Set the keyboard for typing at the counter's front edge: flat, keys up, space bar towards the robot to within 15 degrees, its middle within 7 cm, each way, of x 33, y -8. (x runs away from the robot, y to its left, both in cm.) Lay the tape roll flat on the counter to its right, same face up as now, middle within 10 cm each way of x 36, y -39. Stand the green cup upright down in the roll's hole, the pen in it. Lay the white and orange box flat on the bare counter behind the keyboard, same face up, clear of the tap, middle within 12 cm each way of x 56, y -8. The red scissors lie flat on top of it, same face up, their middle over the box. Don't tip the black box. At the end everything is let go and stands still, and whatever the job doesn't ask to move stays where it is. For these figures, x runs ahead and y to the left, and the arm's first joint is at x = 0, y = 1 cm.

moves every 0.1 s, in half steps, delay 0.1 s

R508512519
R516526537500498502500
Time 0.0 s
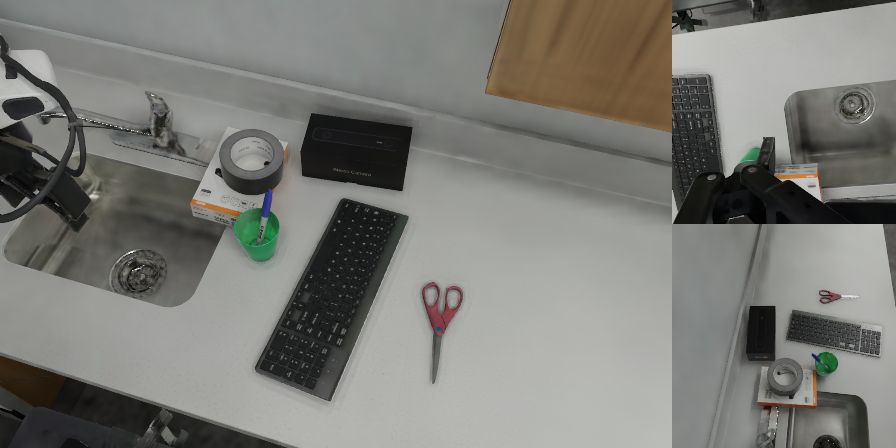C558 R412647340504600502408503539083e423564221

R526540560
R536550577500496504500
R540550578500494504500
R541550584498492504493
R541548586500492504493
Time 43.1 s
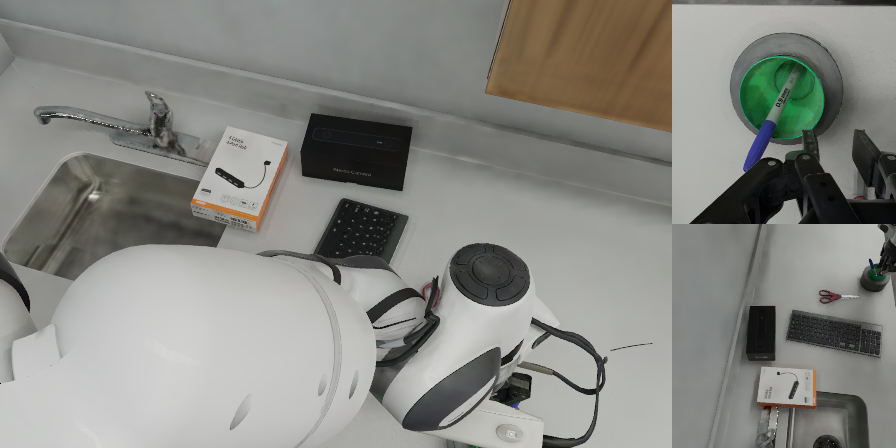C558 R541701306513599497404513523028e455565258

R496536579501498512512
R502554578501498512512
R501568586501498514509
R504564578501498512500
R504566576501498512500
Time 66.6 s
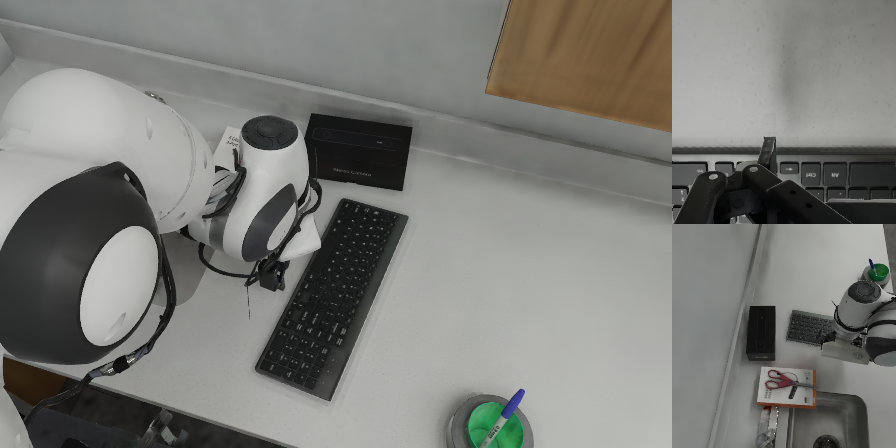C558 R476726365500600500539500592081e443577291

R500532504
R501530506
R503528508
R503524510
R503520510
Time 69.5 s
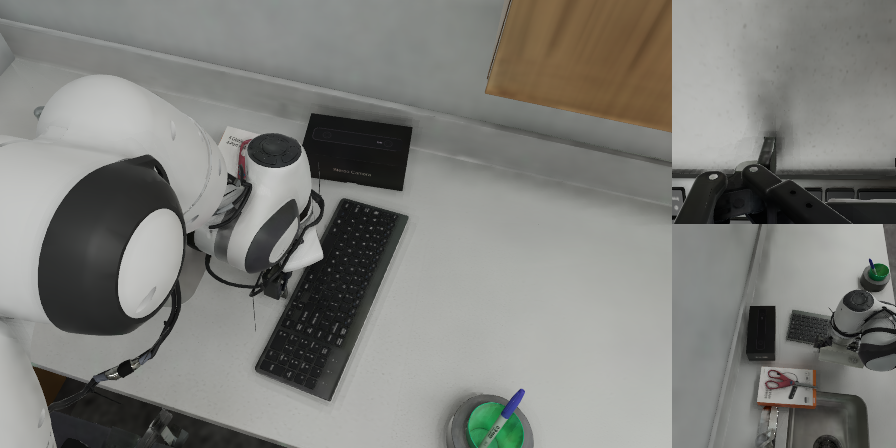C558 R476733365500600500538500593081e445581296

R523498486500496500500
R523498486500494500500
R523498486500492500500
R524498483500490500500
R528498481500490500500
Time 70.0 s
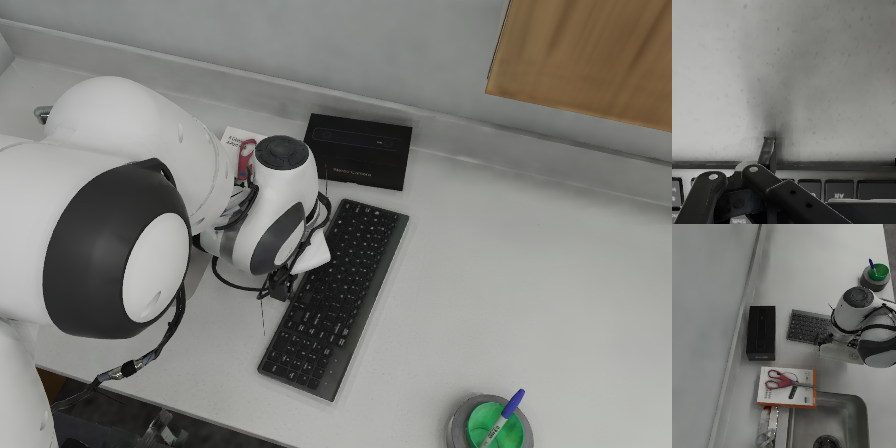C558 R479733365499600500535500594082e446581296

R532498479500490498500
R532498479500490498500
R532498477500490498500
R532498477500490498500
R532498477500490498500
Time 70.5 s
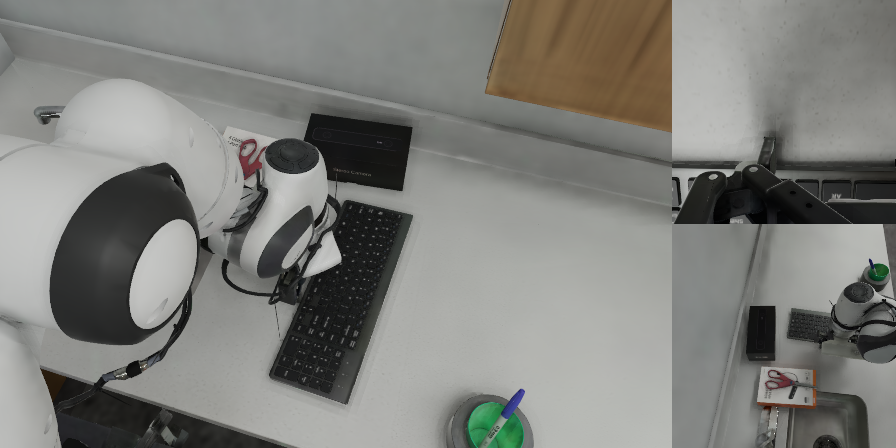C558 R482733363499600500531500595082e448581295

R534498476500490498500
R534498476500490498500
R534498476500488498500
R532498477500488498500
R532498477500488498500
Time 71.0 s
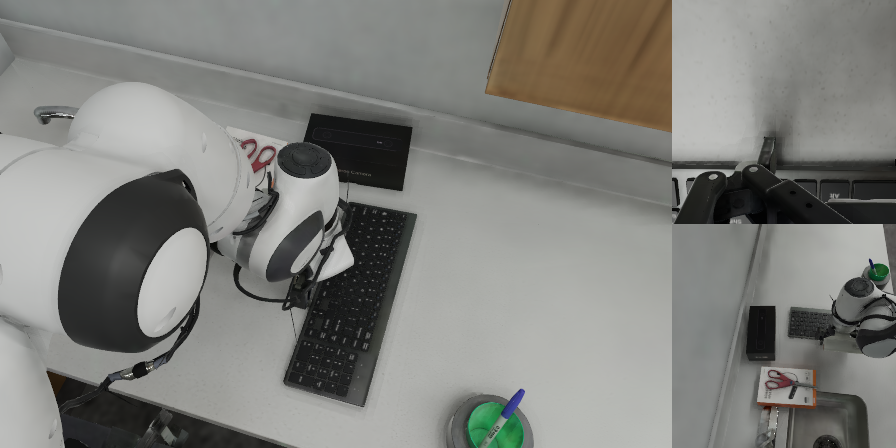C558 R486733362499600500526500596082e450581294

R532498477500488498500
R534498476500488498500
R534498478500490496500
R536498478498490496500
R534498478498488496500
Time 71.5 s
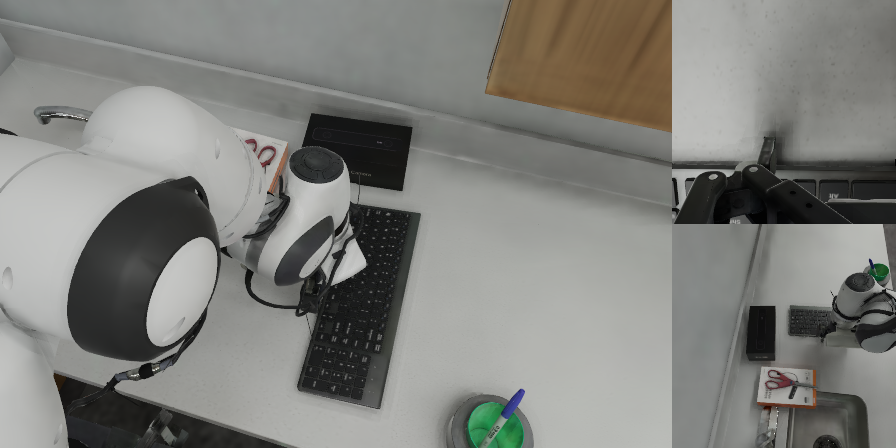C558 R489733360499600500522500598082e451581294

R536498480500488496500
R538498480500488496500
R538498480500488496500
R538498480500488496500
R538498482500488496500
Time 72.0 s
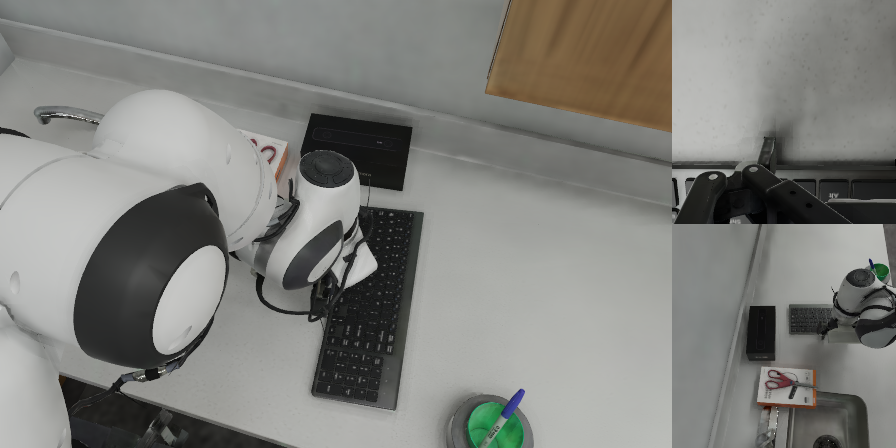C558 R492733358499600500517500599082e453581293

R538498482500488496500
R538498482500488496500
R538498482500488496500
R537498484500488496500
R537498484500488496500
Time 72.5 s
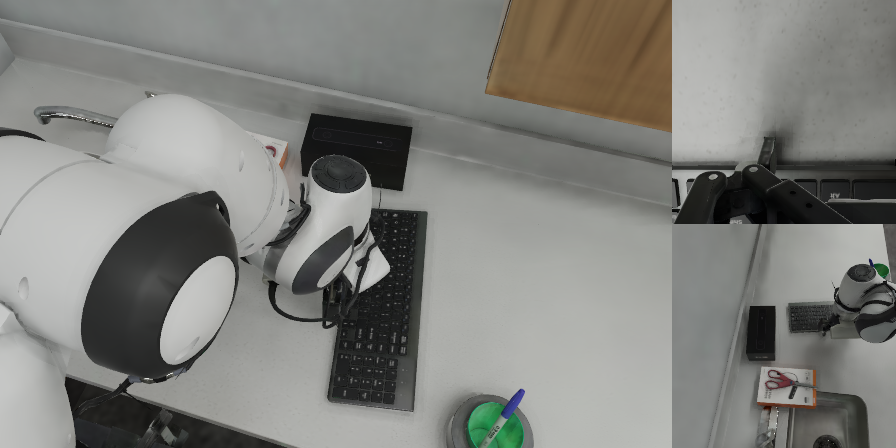C558 R496733356499600500512500599082e455581292

R533498487500490496500
R533498487500490496500
R533498487500490496500
R531498489500490496500
R527498491500492496500
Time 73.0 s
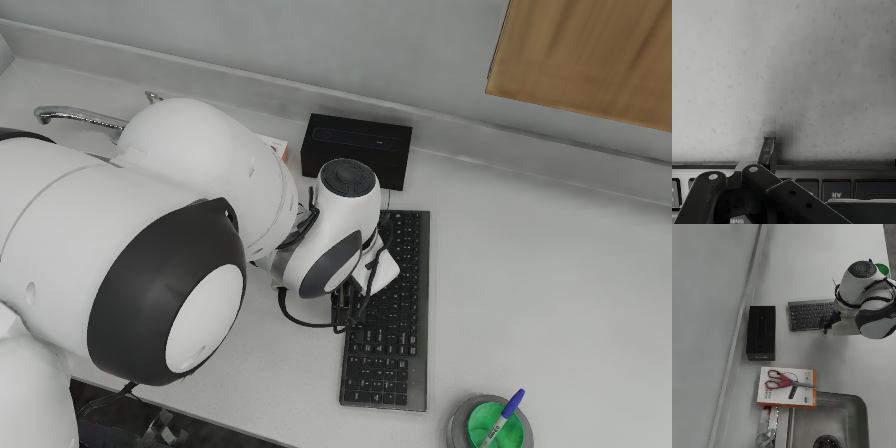C558 R499733355499600500508500600082e456581292

R523498494500494496500
R521498494
R519500494
R519500494
R518500496
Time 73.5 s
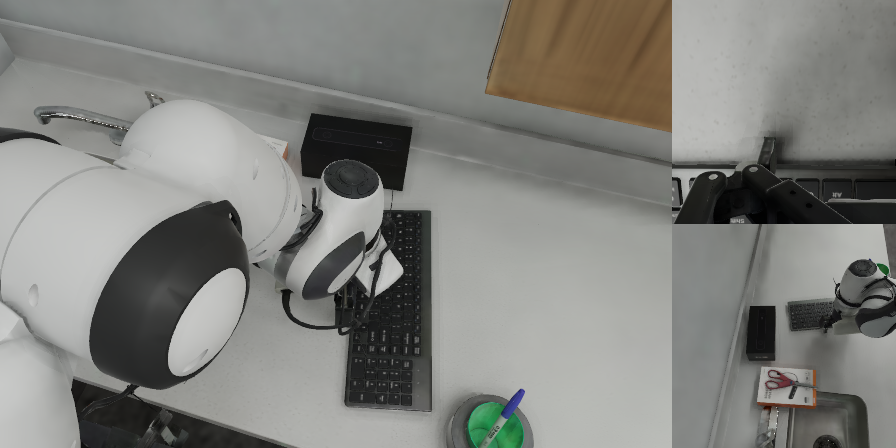C558 R500733354499600500506500600082e457581291

R512500499
R508500501
R506500501
R504500502
hold
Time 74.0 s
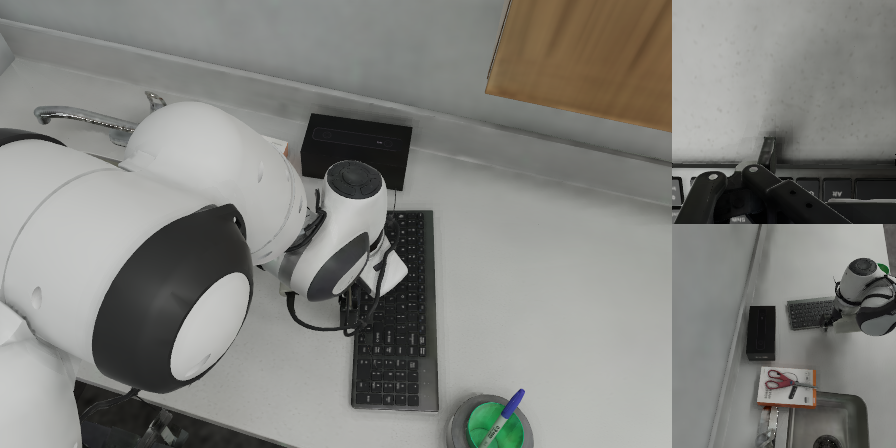C558 R501733353500600500505500600082e457581291

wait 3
R488486501
R476472500
R476436500
R474402499
R498400500
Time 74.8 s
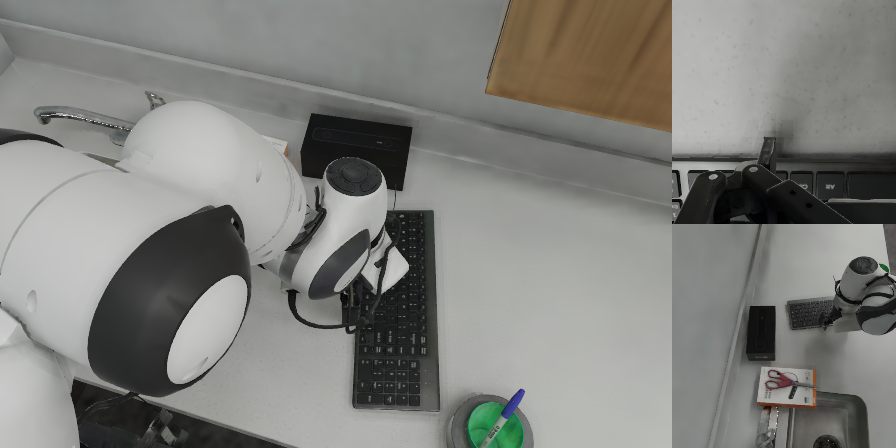C558 R503729356502600502504498600082e457579289

R520410498496504504500
R532432497494504505500
R551460505492502505500
R562478512492500505500
R568490517495498507500
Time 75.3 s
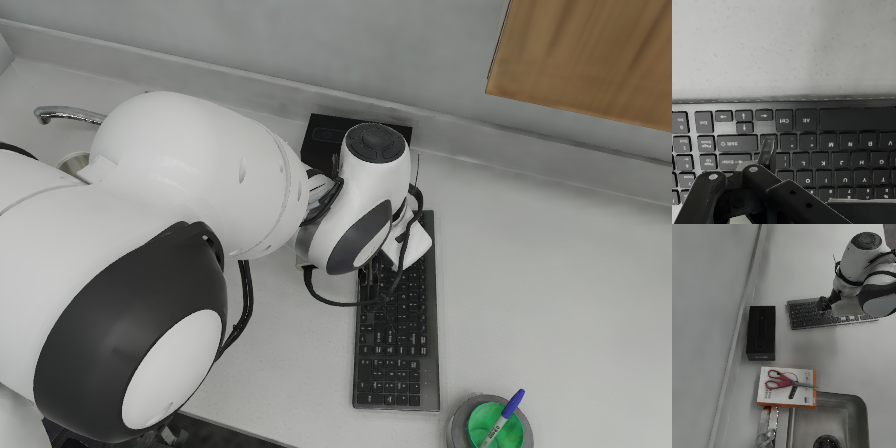C558 R512716358503600503507497600082e457576284

R575500523495498507500
R577508528495498507500
R574512533495498507500
R572516537495498509500
R570520539495498509500
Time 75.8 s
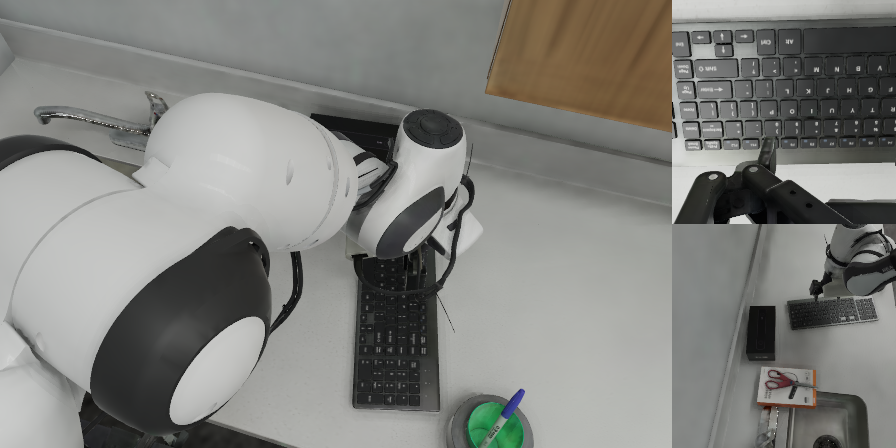C558 R530715361504600502506498600082e463581288

R566520539495498509500
R540518534497498508500
R529522531497498510500
R519526528497498510500
R517526526499500510500
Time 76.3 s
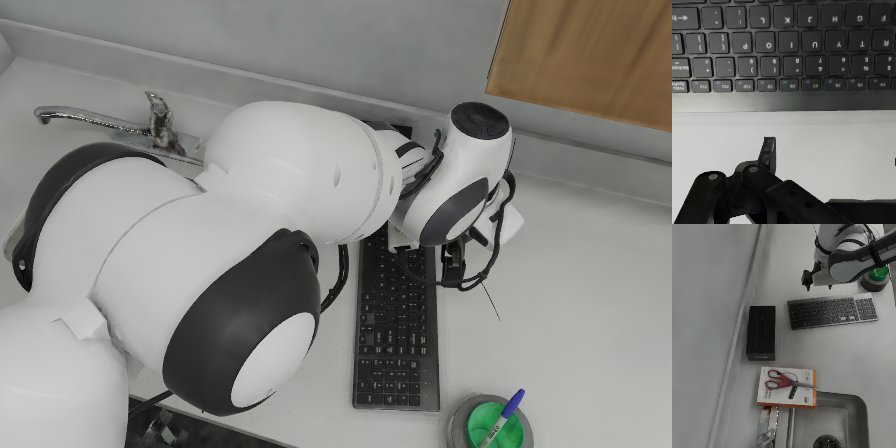C558 R543717364504600500506499600082e469589292

R513524527499500510500
R504520524499498510500
R494520521499498510500
R486520520499498510500
R480522516499498510500
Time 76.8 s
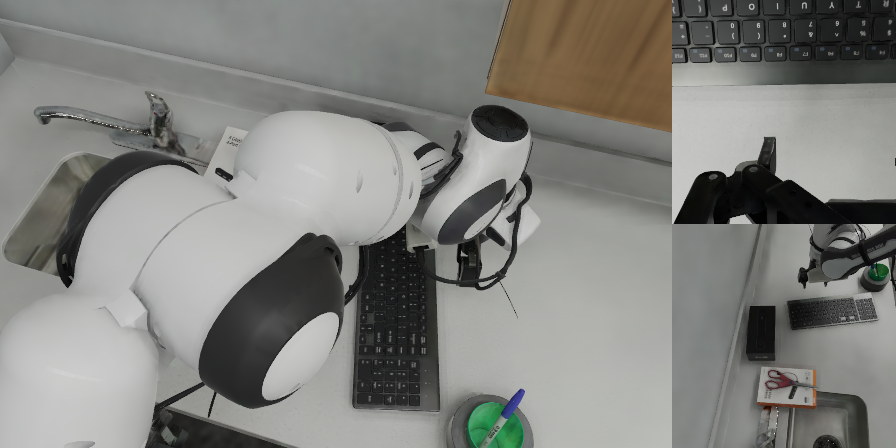C558 R549721366504600500506499600082e473594295

R478524516499498510500
R477524514499500510500
R477520514499500510500
R477514514501500510500
R475508515501500510500
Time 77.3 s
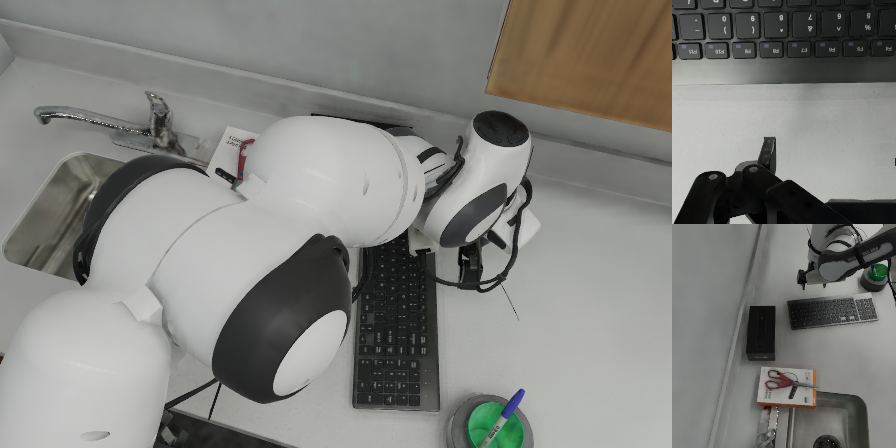C558 R550724366504600500506500600082e474596296

R473504515501498510500
R473504515501498510500
R471504515501498510500
R475504511499498508500
R483502508
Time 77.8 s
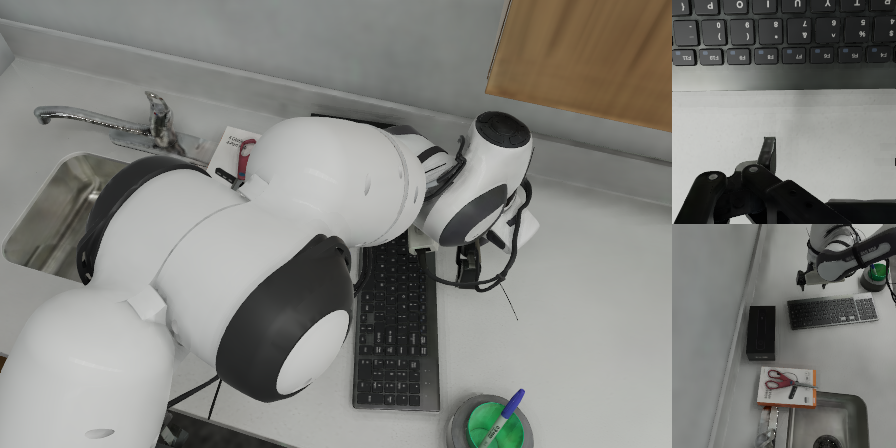C558 R548725368501600500506500600082e474597297

R490500503
R496500500
hold
hold
hold
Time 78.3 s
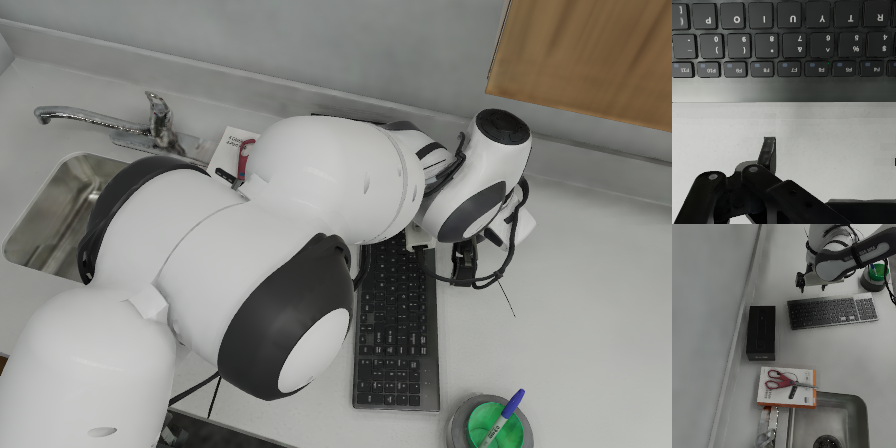C558 R546725368499600500505500600082e474597297

hold
hold
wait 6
R500518500
R500538500
R500546500
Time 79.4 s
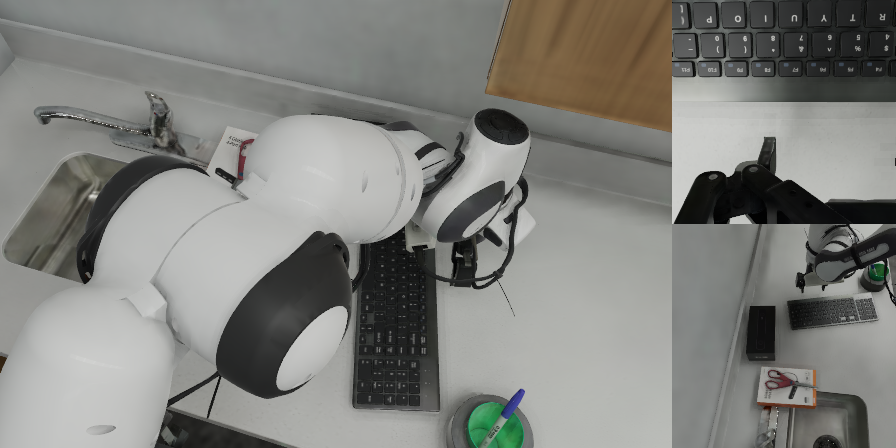C558 R546726368499600499505501600082e474598298

R502546504
R499532510
R493516515506500495500
R487506515506500495500
R483500514506502497500
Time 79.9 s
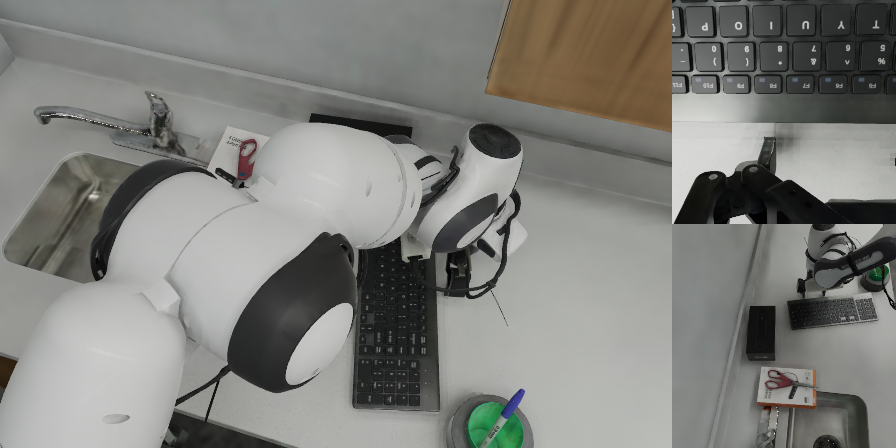C558 R545732367499600498505502600082e475601299

R479498510
R476498504504502498500
R474498505504498496500
R472496505504496496500
R470494505504494496500
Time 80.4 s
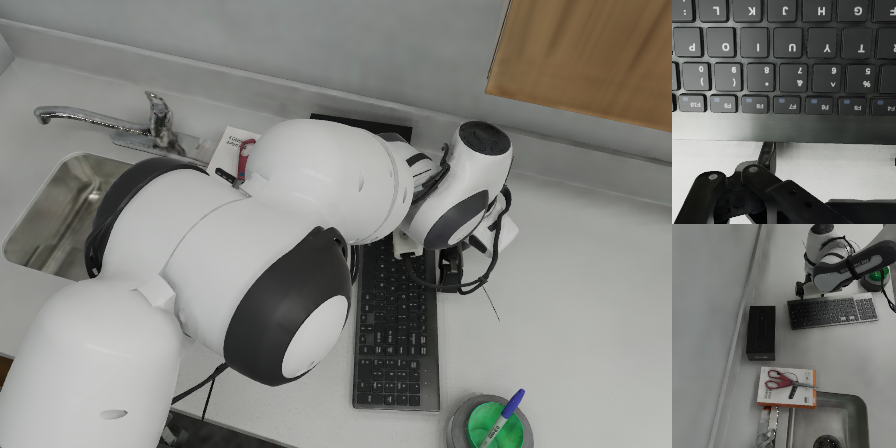C558 R542733369499600498503502600082e473601300

R466492503504492498500
R458490502504488498500
R448490503504484498500
R442490504502480498500
R436490504502480500500
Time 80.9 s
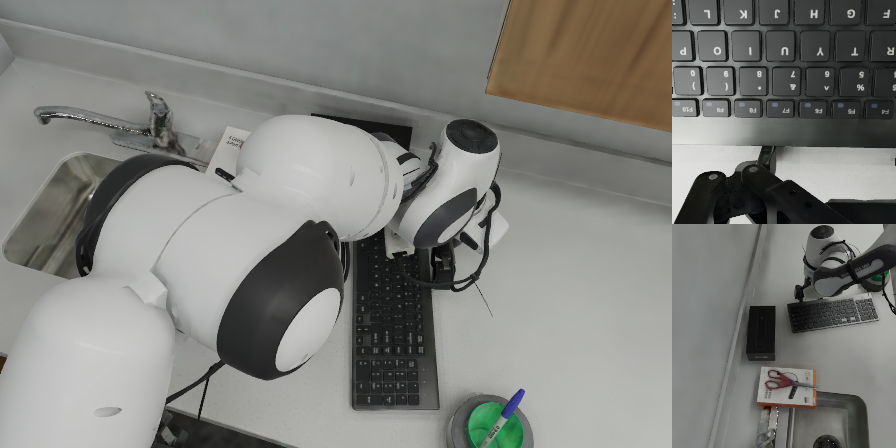C558 R537733371499600499497501600082e471599301

R434490503502478500500
R438490500502478500500
R438490498502478498500
R437492496502478498500
R437492496502478498500
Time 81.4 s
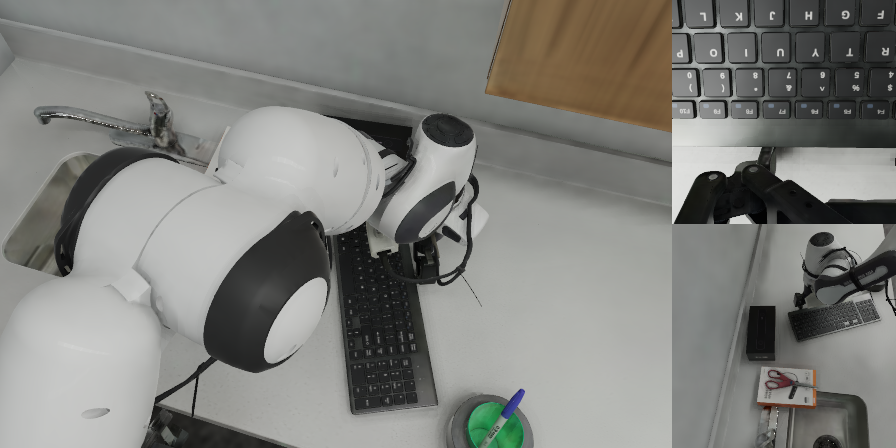C558 R530733373499600499488501599082e469597301

R437490494502478498500
R435490493502478500500
R435490493502478500500
R435490491504478500500
R435490491504478498500
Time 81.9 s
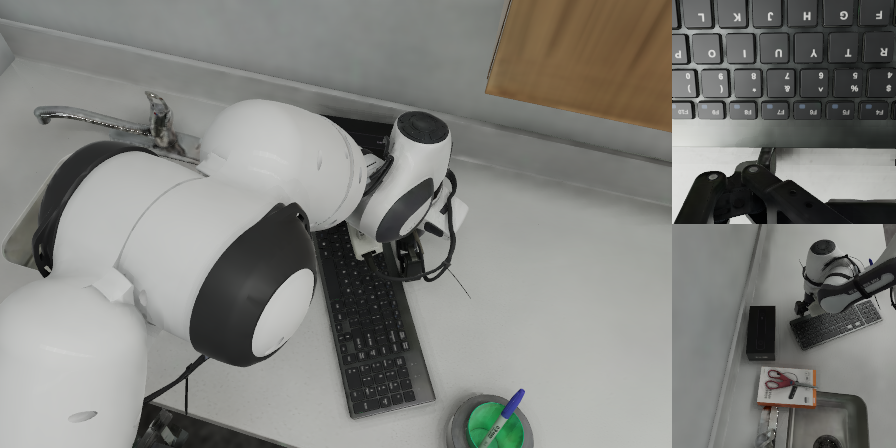C558 R522733374499600499477501597082e466595300

R436490488502478498500
R434490487502476498500
R434488487502476498500
R436488486502478500500
R436488484502478500500
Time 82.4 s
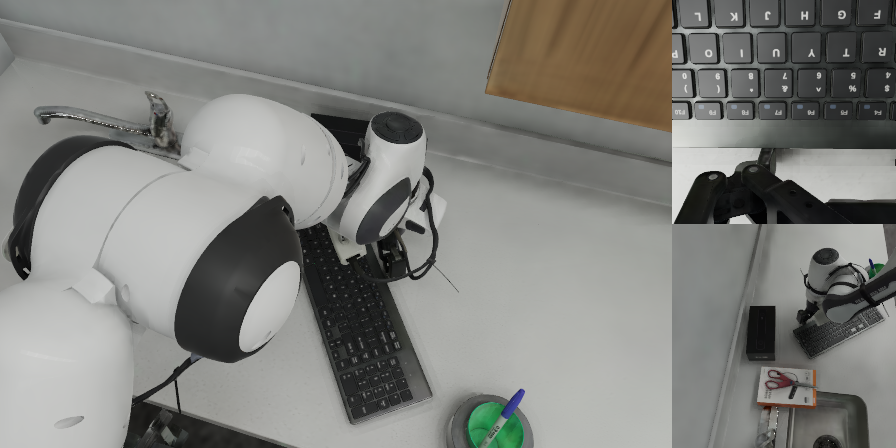C558 R513733374499600498466501594082e464592300

R438488484504478500500
R440488482504478498500
R438488482504478498500
R438488480502476498500
R436488480502476498500
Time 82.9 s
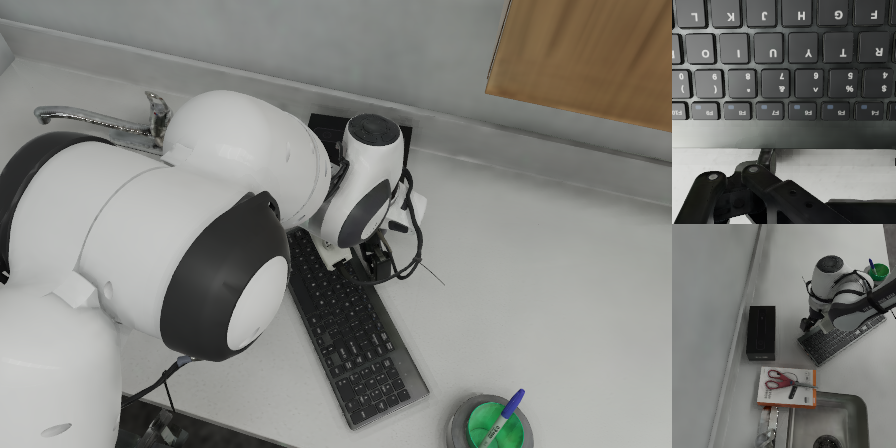C558 R506733373499600499457501590082e461590299

R437486478504478498500
R437488476504478498500
R437488474504476500500
R439488474502476500500
R439488474502478500500
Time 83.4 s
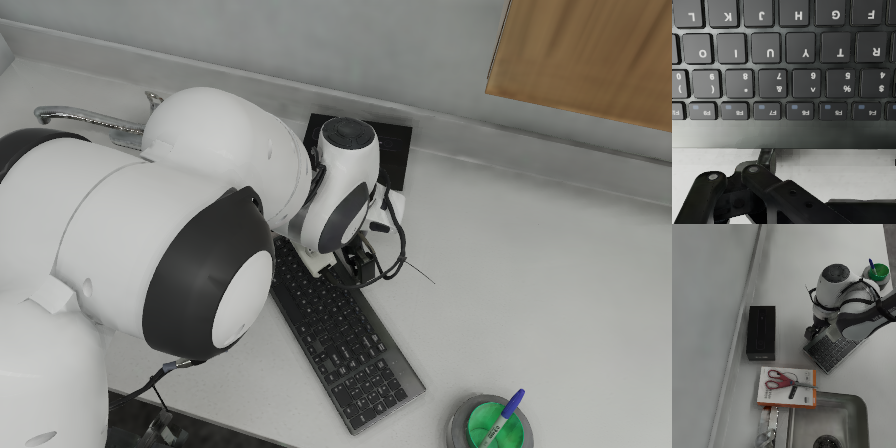C558 R498733371499600499447501585082e459587297

R441488474502478498500
R441488472504476498500
R439488470504476498500
R441486470504476498500
R440486468504476498500
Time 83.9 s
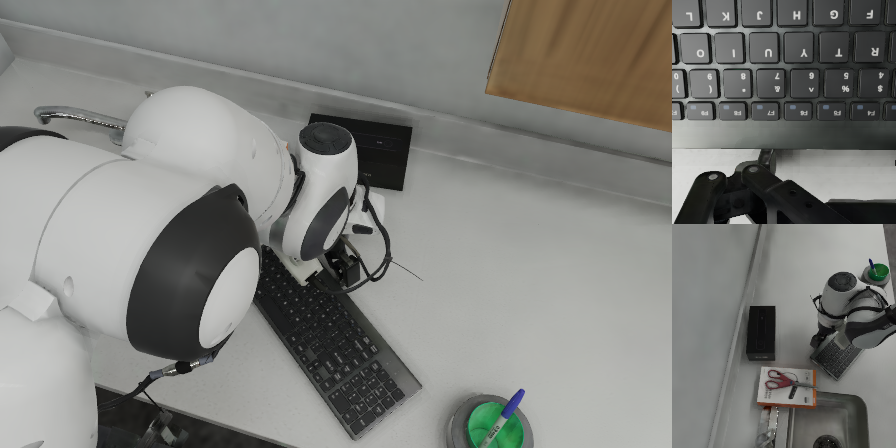C558 R490734369499600498438501579082e457585296

R442486468504478500500
R442486468504478500500
R442486466502476500500
R444486465502476498500
R444486465504476498500
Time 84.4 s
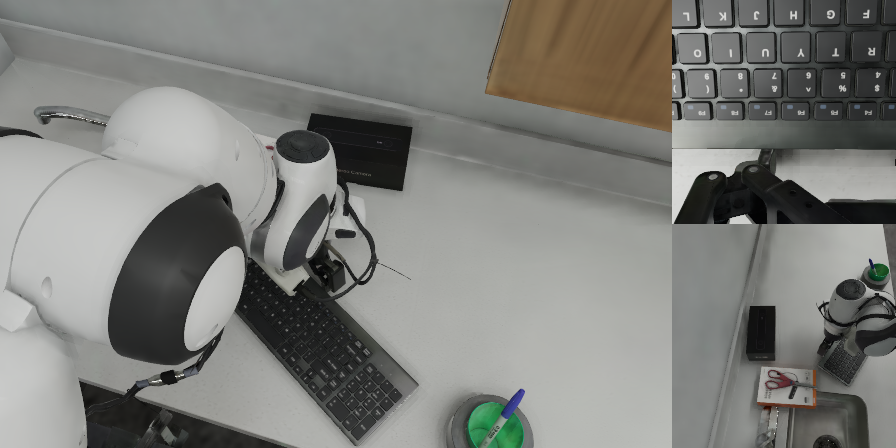C558 R483733365499600498430501571082e455582294

R444486463504476498500
R444486461504476498500
R446488461504476500500
R446486461504476500500
R448486459504478500500
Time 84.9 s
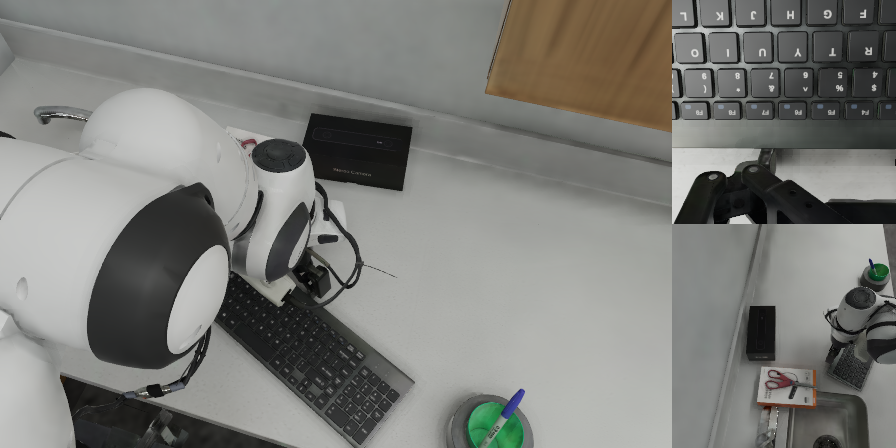C558 R475734361499600498422500562082e452580292

R450486459504478498500
R450486459504476498500
R449486457504476498500
R449486457504476500500
R451486455504476500500
